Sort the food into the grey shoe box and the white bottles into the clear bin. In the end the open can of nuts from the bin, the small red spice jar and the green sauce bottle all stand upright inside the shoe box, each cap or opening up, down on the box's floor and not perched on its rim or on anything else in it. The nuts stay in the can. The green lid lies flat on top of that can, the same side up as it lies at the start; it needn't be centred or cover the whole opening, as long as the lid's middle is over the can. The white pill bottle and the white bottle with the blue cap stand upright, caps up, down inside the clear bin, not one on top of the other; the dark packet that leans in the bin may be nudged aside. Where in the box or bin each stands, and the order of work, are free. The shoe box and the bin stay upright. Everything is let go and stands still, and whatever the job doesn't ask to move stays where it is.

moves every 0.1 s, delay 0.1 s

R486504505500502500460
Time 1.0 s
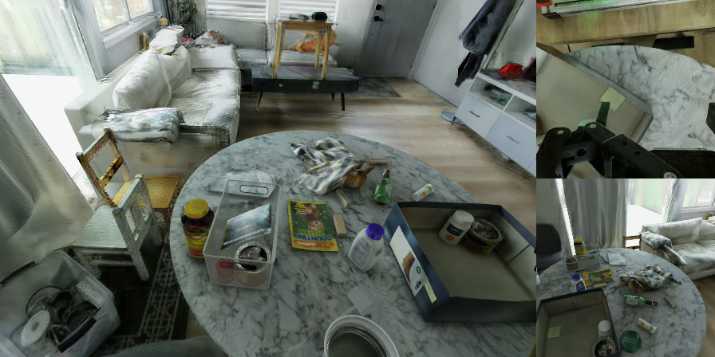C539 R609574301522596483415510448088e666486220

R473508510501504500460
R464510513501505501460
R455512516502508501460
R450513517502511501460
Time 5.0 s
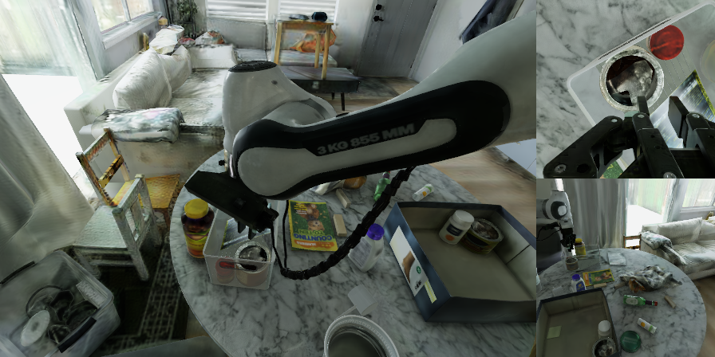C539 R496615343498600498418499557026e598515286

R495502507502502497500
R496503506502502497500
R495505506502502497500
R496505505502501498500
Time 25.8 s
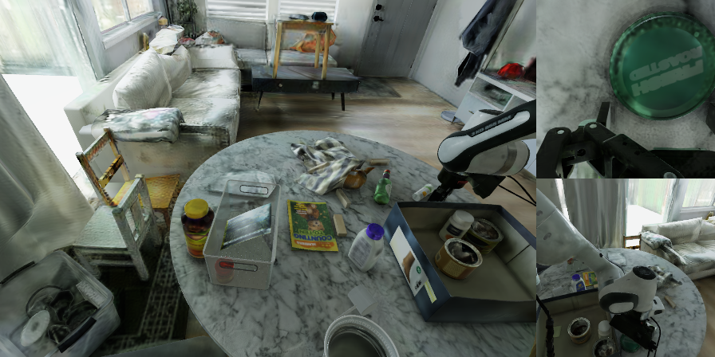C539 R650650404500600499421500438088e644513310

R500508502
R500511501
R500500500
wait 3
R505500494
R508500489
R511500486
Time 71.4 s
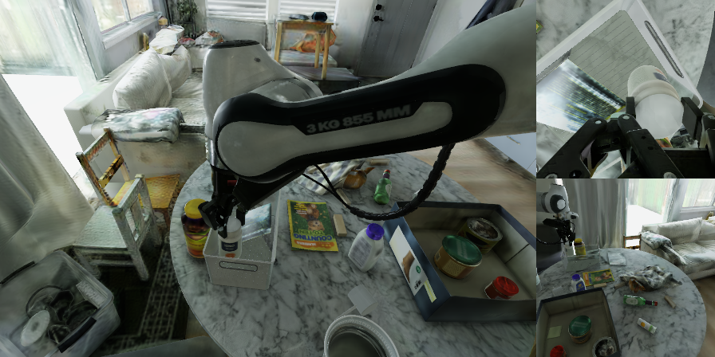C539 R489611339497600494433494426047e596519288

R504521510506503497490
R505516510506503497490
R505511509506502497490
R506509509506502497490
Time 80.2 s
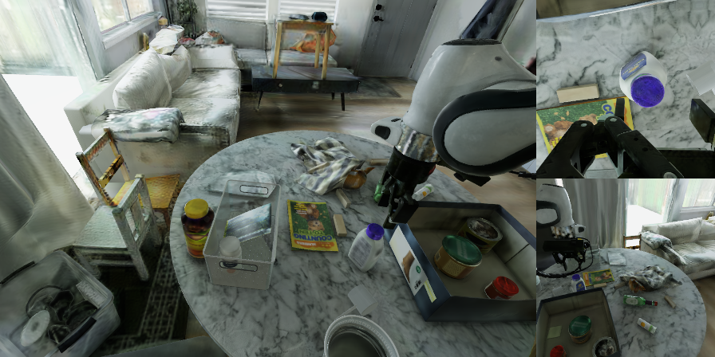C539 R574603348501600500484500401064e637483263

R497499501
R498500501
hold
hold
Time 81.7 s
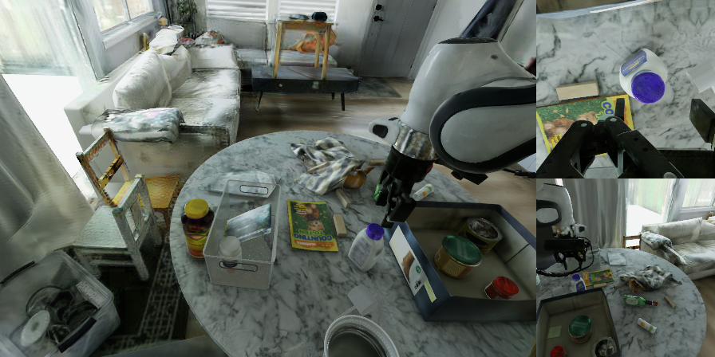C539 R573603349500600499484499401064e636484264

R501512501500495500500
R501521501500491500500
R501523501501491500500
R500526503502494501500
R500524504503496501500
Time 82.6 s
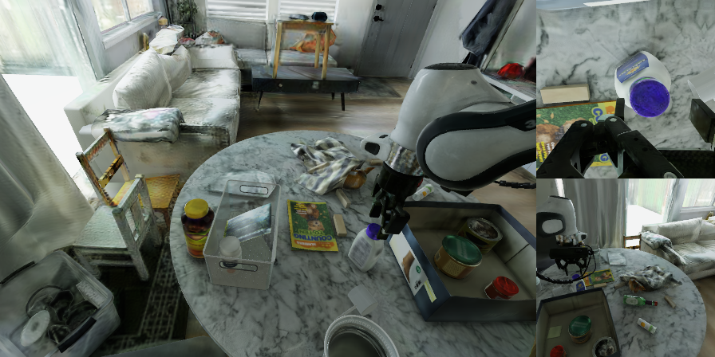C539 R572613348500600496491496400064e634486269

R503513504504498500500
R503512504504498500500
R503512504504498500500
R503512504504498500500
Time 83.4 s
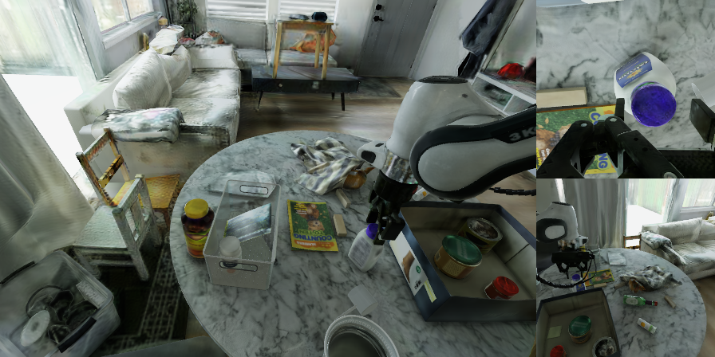C539 R572617348500600496491496400064e633487272

R504503503505499500460
R504503503504499500460
R504502502503499500460
R504501501502500500460
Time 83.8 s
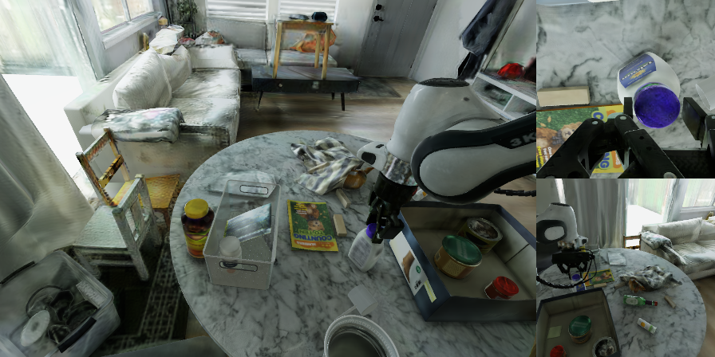C539 R572618349500600498493498400041e633487272

R503499500502500500460
R503499500501500500460
R502499500501501500460
R502499500500501499460
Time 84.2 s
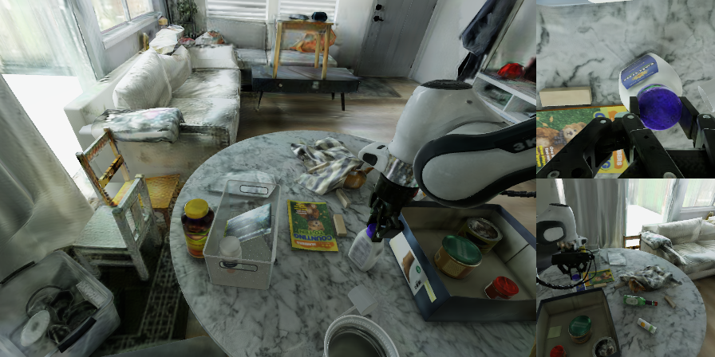C539 R572618349500600499493499400040e633487272

hold
hold
hold
hold
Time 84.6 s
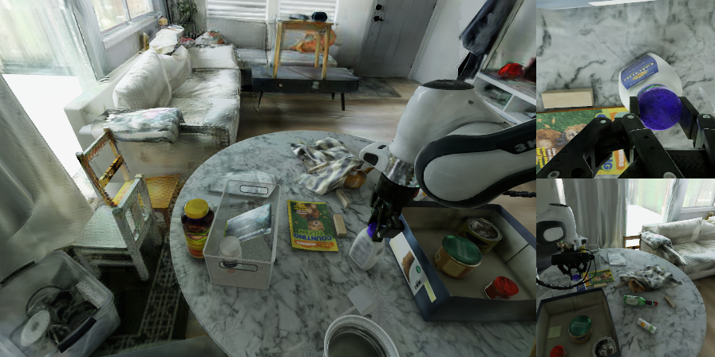C539 R573618349500600500492500400040e633487271

hold
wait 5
R500493499
R500487499
R498476500
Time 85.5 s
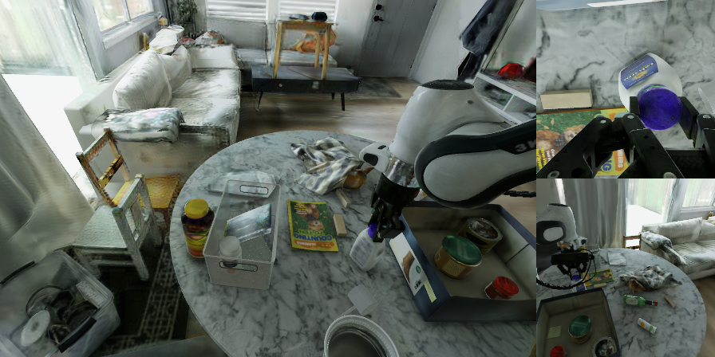C539 R573618349501600499492499400040e633486271

R495466501
R485458501501502502490
R476454499501505502490
R460452495500509502490
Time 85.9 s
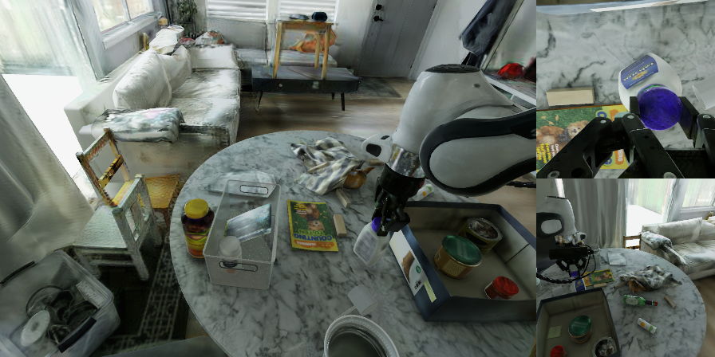C539 R572609349502600500491500400040e634485267

R447451493500513502490
R442457492499513503490
R443464493499513503490
R448471496499512502490
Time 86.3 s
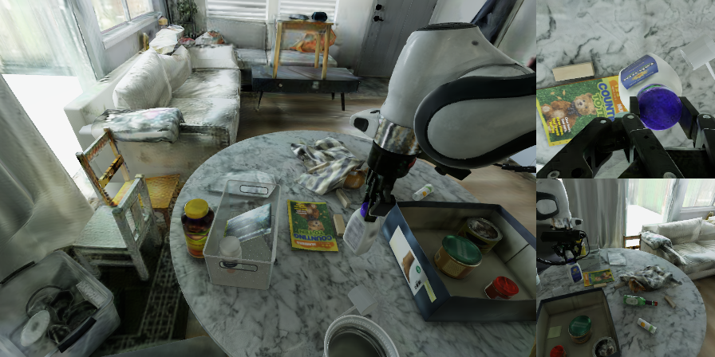C539 R559596346502600501478502402040e633484264

R449476498498512502490
R448480499498511502490
R448482501498511501490
R446484501498510501490
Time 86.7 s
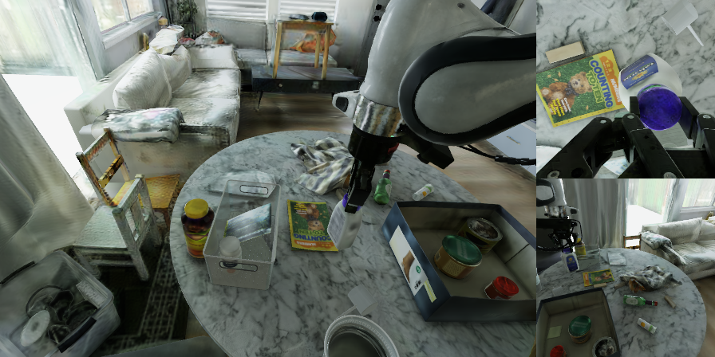C539 R547588343501600501466501406040e631486266

R444485501499510501490
R444485501499510501490
R443487500498511501490
R442487500498511501490
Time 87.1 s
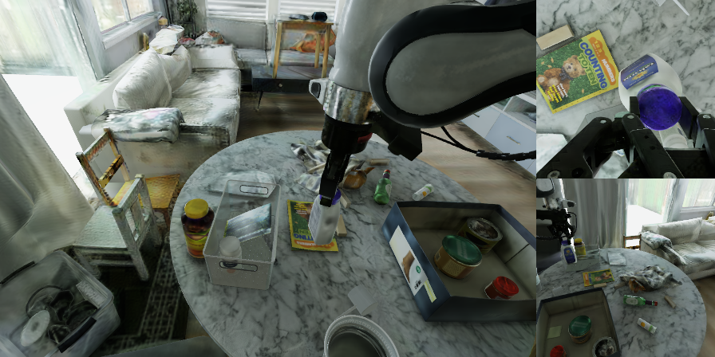C539 R534583342501600501456502410040e626488270

R443488501498511501490
R442491501498510501490
R441493500498510502490
R440498500498510502490
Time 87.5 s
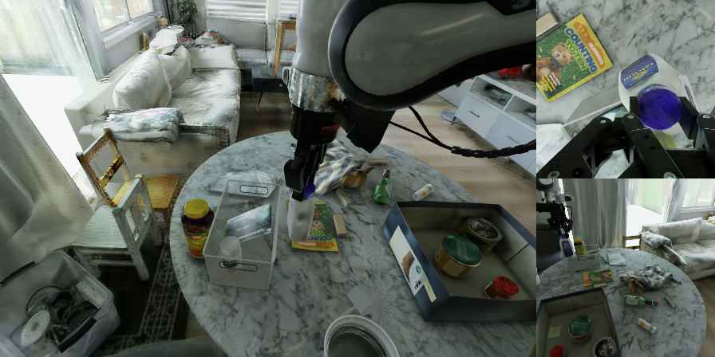C539 R520579340502600501446502416040e619493274

R440503500498510502490
R450517501498507501490
R460530502498505501490
R473542504497503501490
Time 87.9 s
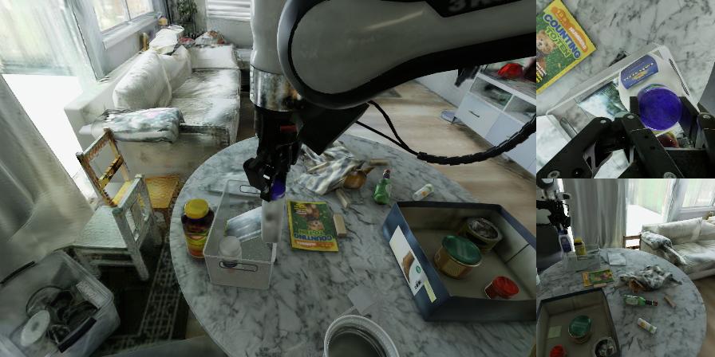C539 R507582338501600501440502420040e611499278

R482548506498501501490
R485549508
R487550507500500503490
R488549505500500504490
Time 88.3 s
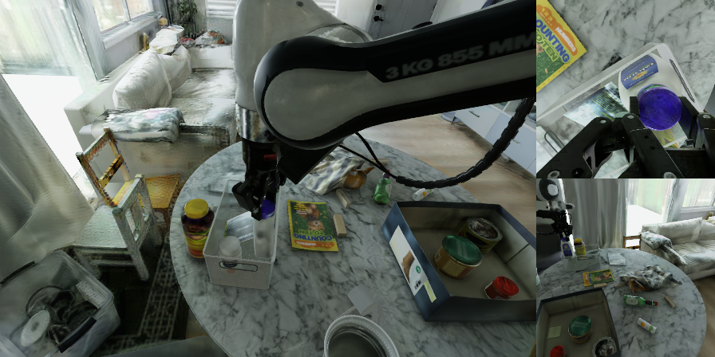C539 R505596339504600499439502421040e607504282

R490545503500500504490
R491535502500500504490
R492529502500500503490
R492523502500500503490
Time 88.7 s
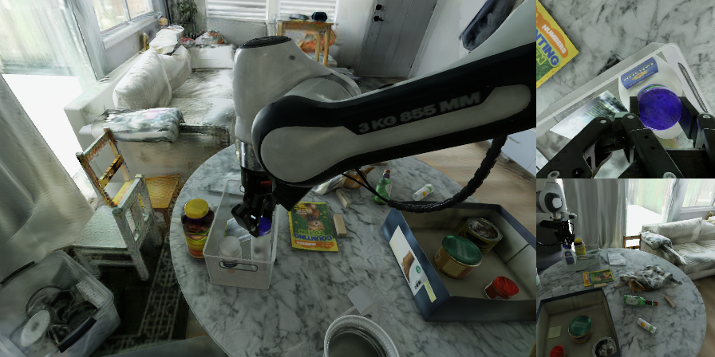C539 R505607339503600499439501421040e604507284

R492521503501500503490
R492517503501500504490
R492516503501500504490
R492514502500500503490
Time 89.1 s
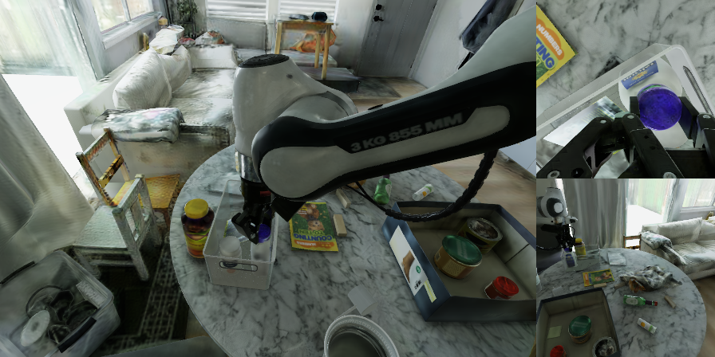C539 R505612339503600499439501421040e604509285

R492514502500500503490
R492513502500500503490
R492514503501500503490
R492514503501500503490
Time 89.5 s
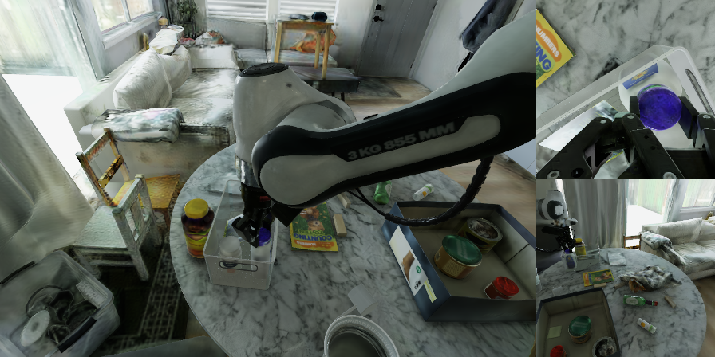C539 R505614339503600499439501421040e603509286

R492511503500500504490
R492509502500500504490
R492506502500500504490
R492505502500500503490
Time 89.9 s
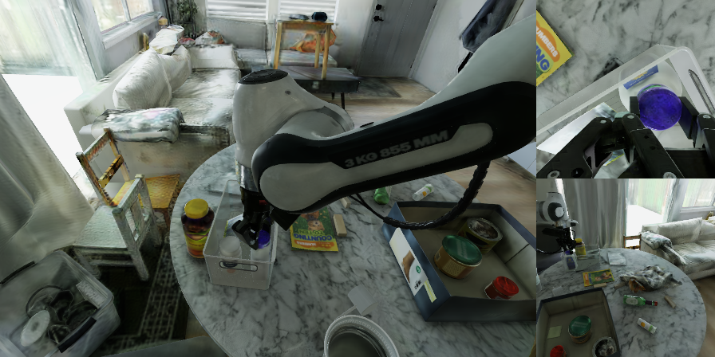C539 R505616339503600499439501421040e603510286

R493504502500500503490
R493504502500500503490
R494504502
R496504501
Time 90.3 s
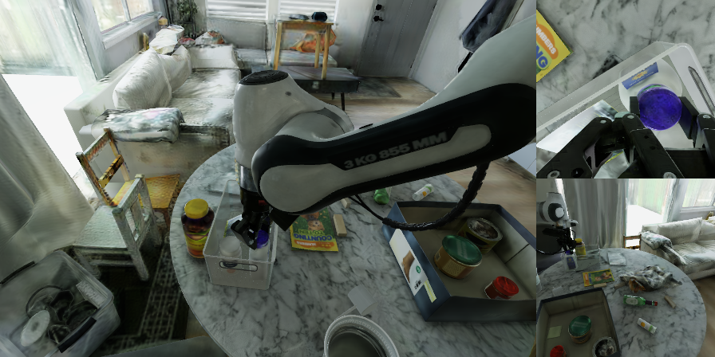C539 R503617339502600500439501421040e602510286

R497502500
R499501500
hold
hold
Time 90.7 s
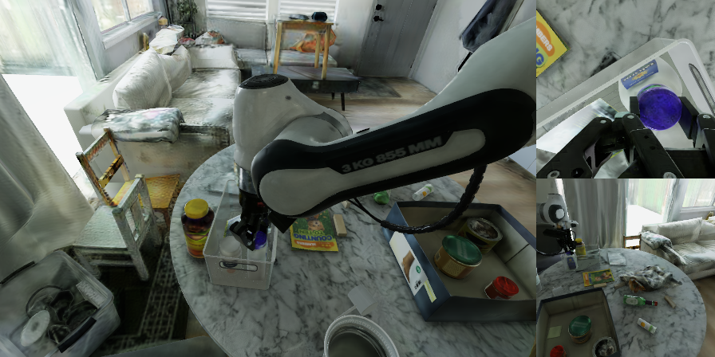C539 R503618340501600500439500421040e602511286

hold
R500499500499500501514
R500499500499500501512
R500499499499500500512
R500499498499500500506
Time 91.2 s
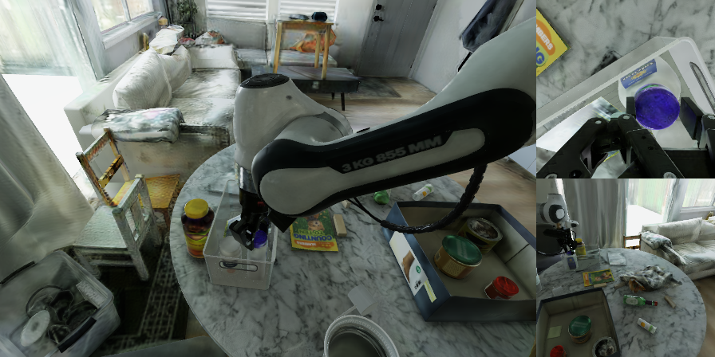C539 R503617340500600500438500421052e602511286

R500499497
R500499498
R500499498
hold
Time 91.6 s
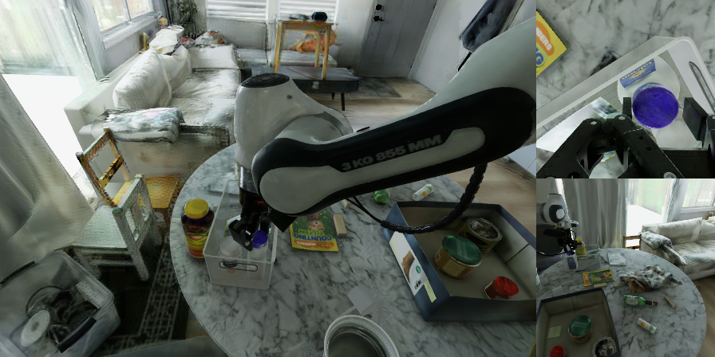C539 R502617340500600500438500421052e602511286

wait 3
R502493499
R502487500
R502477499
R503468499
R512467506500501499494
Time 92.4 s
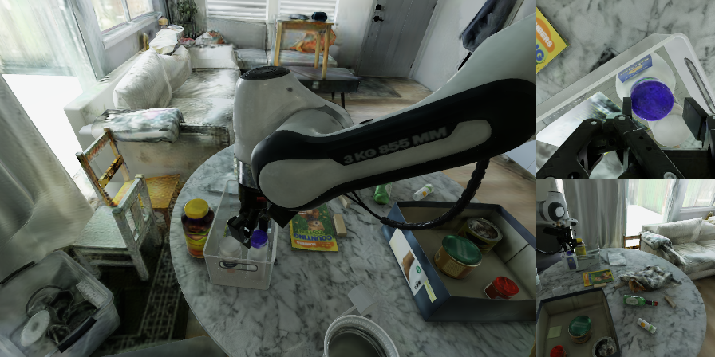C539 R502613340499600500439499421052e603509286

R522468513499502499494
R533478522498505500500
R540486527498508500500
R544494528498509500500
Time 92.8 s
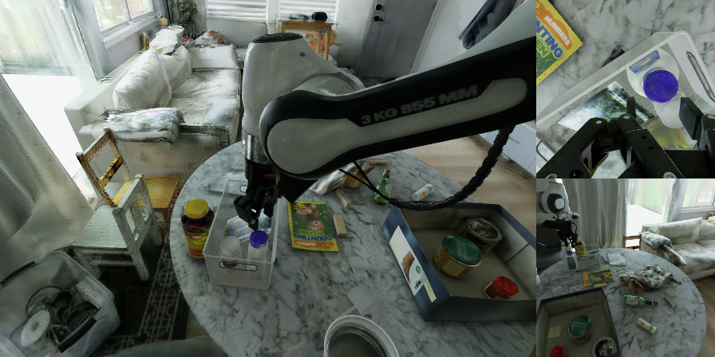C539 R507604346498600499435498424046e607506285

R546499526498511500500
R546500525498512501500
R544500524498512501500
R543501525498513502500
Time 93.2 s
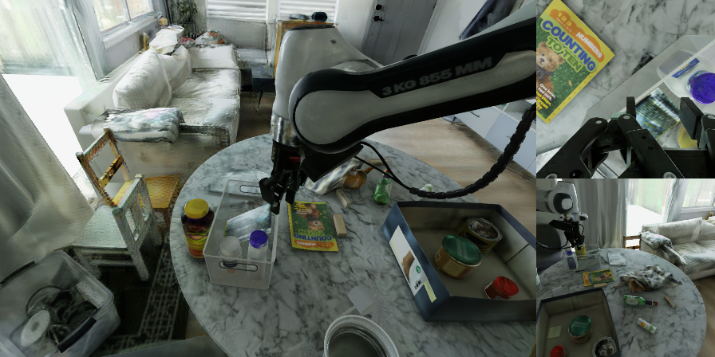C539 R519603355497600495427495432046e613503287

R542502527499513503500
R541503527499513503500
R541504527499514503500
R540504527499514503500
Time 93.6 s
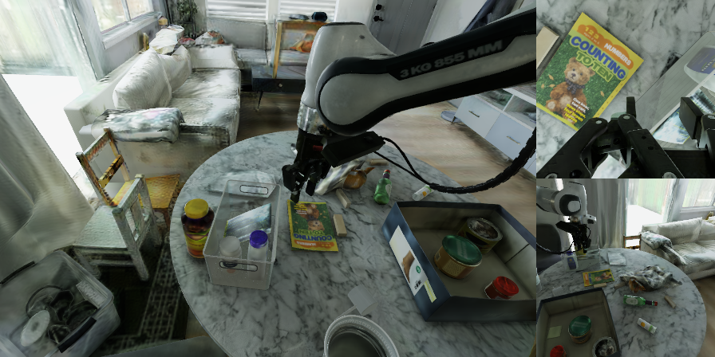C539 R531603363494600493419491443046e618501288

R539504527499514503500
R539505527499514502500
R540505528499514502500
R539505528499514502500
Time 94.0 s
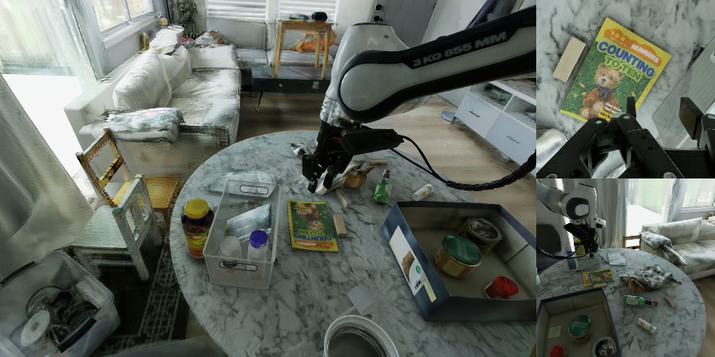C539 R543604372491599491412488454046e622500290

R538506528499514503500
R538506528499514503500
R537507528500514502500
R538508529499514502500
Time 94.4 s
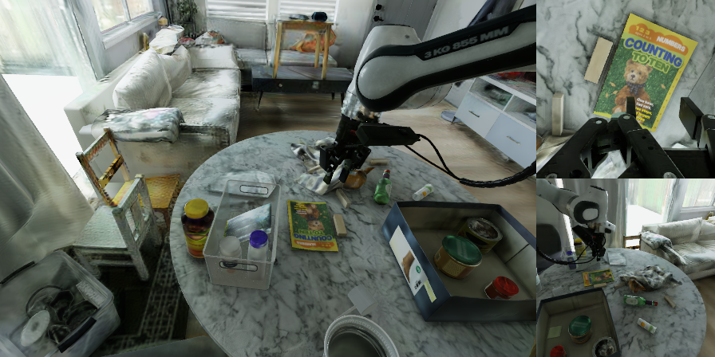C539 R555604381487599490407484467046e625500292

R537509529499514502500
R536510529499514502500
R536512530499515502500
R535513532498515502500
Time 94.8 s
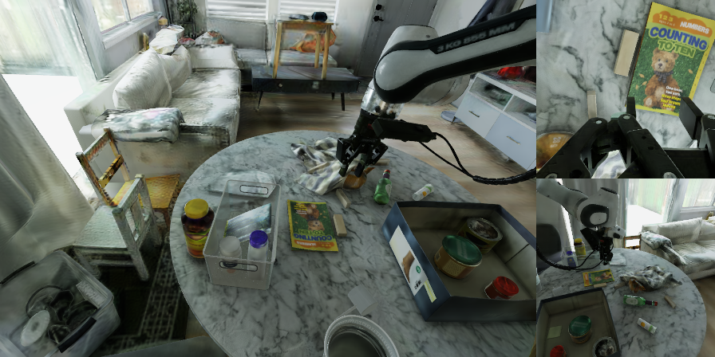C539 R567605389483598489404482480046e629501294

R533514533498515502500
R533514536498516502500
R532514537498516502500
R532514537498516502500
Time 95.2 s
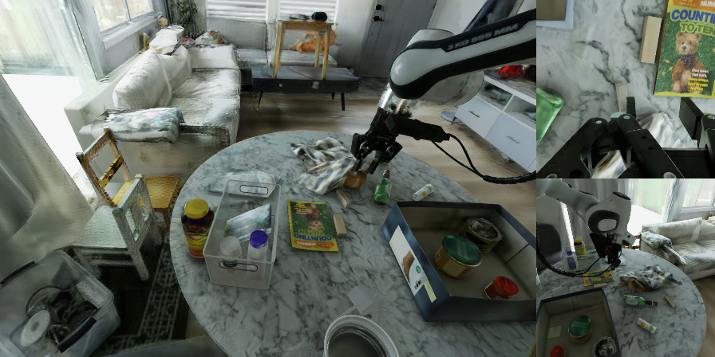C539 R578607397479597490403479493046e632503298

R532514537497516502500
R533514536497516501500
R533514535496516501500
R533514534496516501500
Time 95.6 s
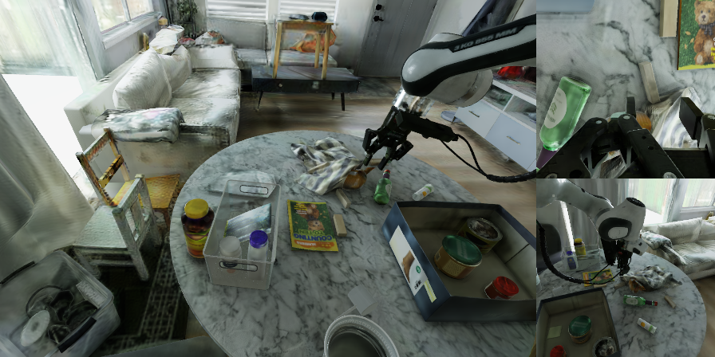C539 R589609407475597492403476507046e635506302

R534514534495515502500
R533514534495515502500
R534515535495515501500
R534516535495516501500
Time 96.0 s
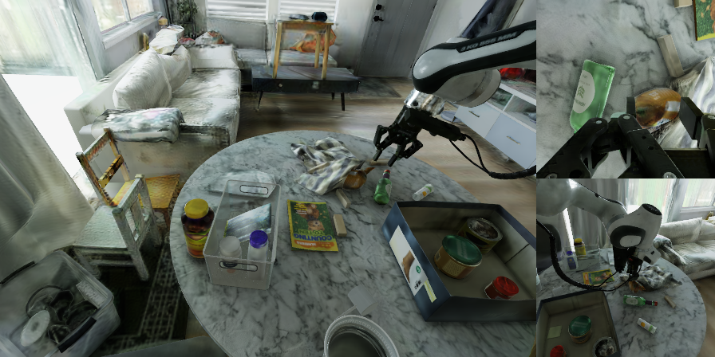C539 R600611415471596493406473521046e639511307

R533517535495516501500
R534518535495515502500
R534519535495515502500
R533519534495514501500
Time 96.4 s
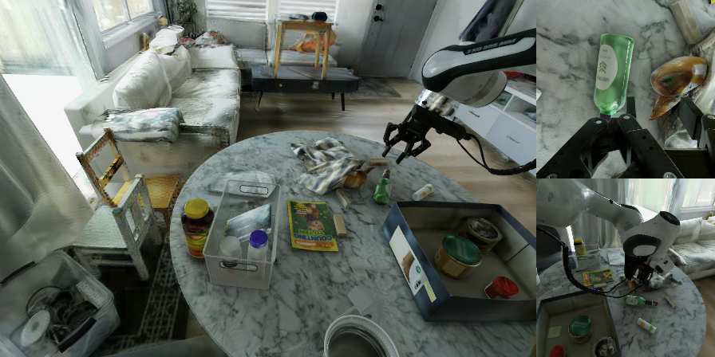C539 R611614424468595494410472534046e642517313

R523516526496511500500
R519515523496509500500
R516515520496507500500
R516514519497506500500
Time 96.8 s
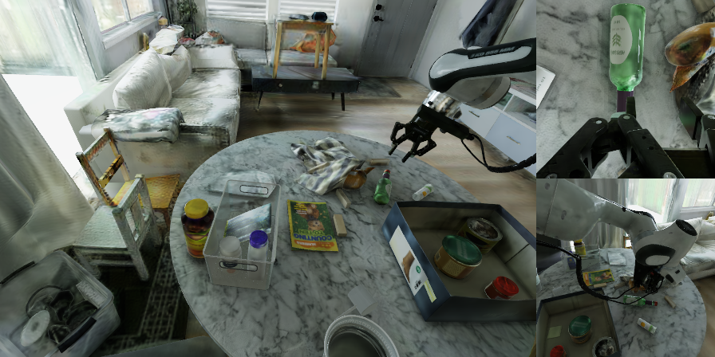C539 R618616431466594495414471541046e645525317

R516514518497506500500
R512513513497505499500
R509514511497505499500
R507514509497504499500
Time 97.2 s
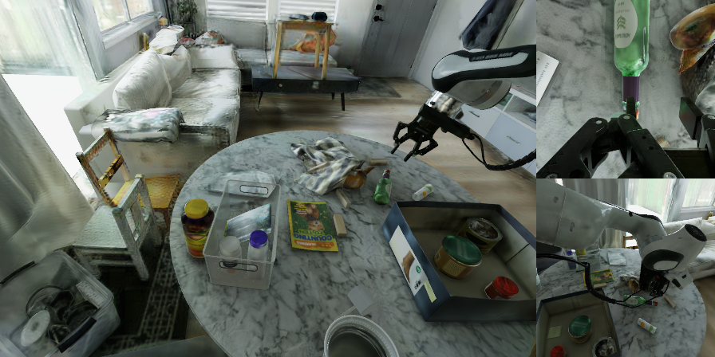C539 R622618434465594495415471544046e647530320

R507514508498504499500
R508514507498503499500
R509514507498503499500
R509514507497503499500
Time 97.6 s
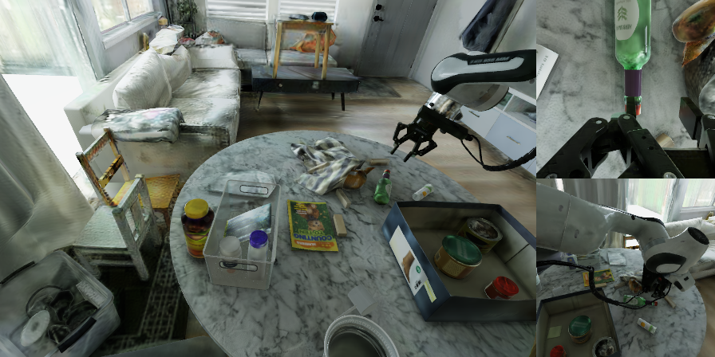C539 R623620436465594496415471545046e648533321

R508513505497503499500
R506512504498503499500
R504510502498503498500
R503508501498503498500
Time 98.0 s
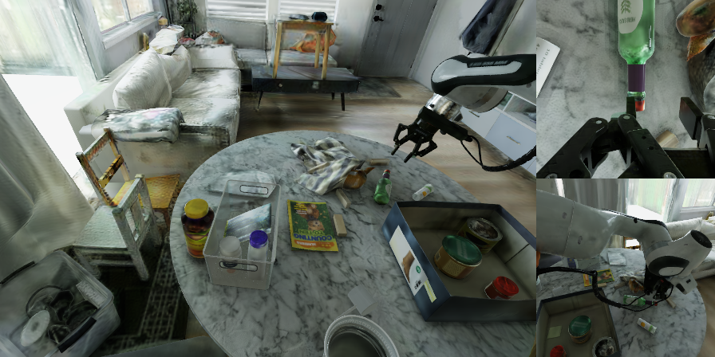C539 R624621437465594495416471545046e648536322

R503507501498503498500
R503508501498503498500
R503508500498502498500
R503507500
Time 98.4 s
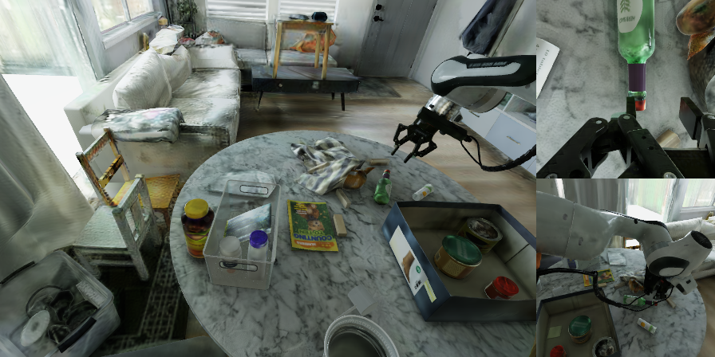C539 R624622437465594495416471547046e648537322

R502504500
hold
hold
hold
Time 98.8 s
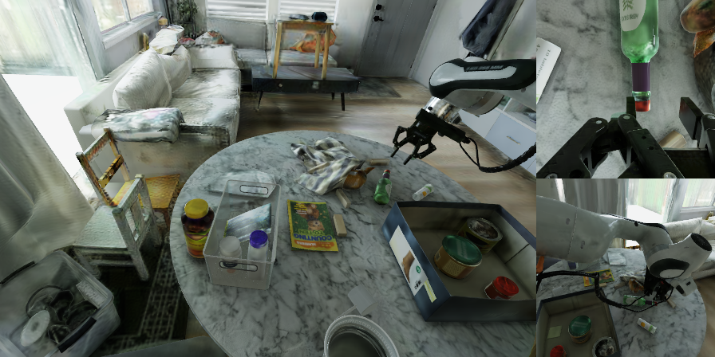C539 R624623438466594495417472548046e648538323

hold
hold
hold
hold
hold
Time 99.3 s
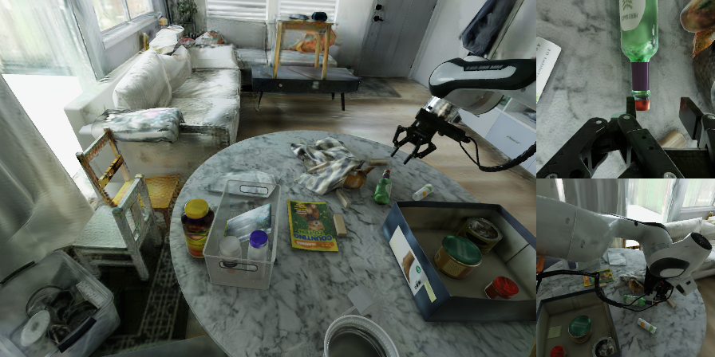C539 R625623438466594495416473547046e648538323

hold
hold
R496514498503498506500
R493527498506496512500
R491533499507496515500
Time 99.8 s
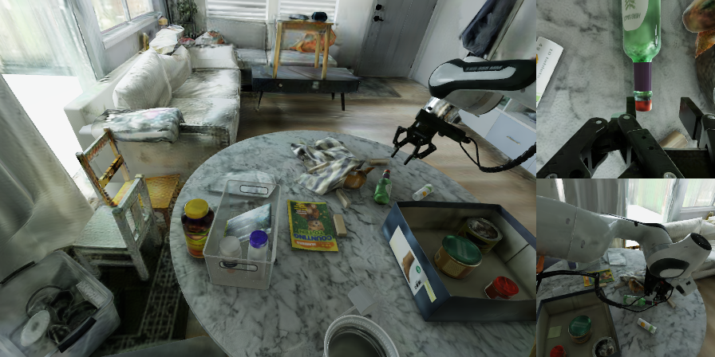C539 R624626437465594495416471546046e648539323

R491534500506497513500
R491530501505499509500
R489524503505499506500
R489515505505500505500
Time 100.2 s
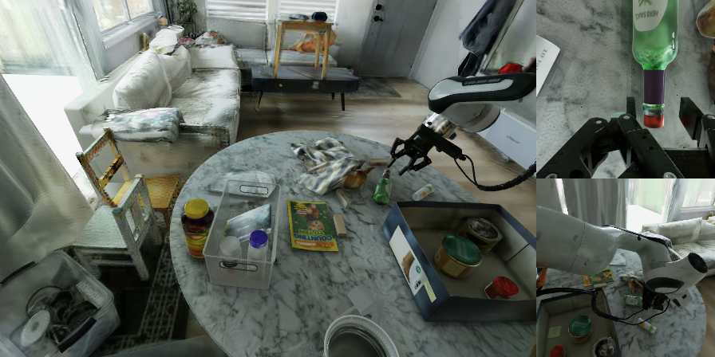C539 R623636436458591496417464543046e650540323

R490512505504500504500
R492510506504500504500
R492510506504500504500
R492511506504501504500
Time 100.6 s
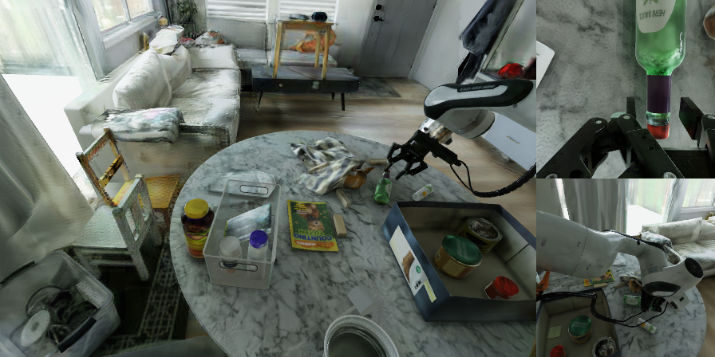C539 R622639435458591495417464543046e650542324

R492511507504501504500
R492511507504501504500
R492510507504500504500
R492508507504500504500
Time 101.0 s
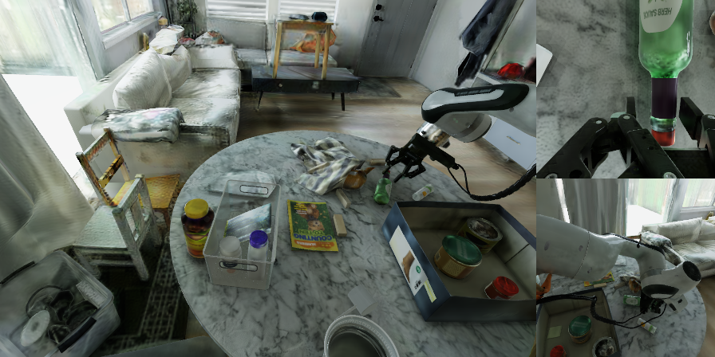C539 R622642435458590495417464543046e650543324

R493506508504500504500
R493503509504501503500
R493501509505501503500
R494501510505501503500
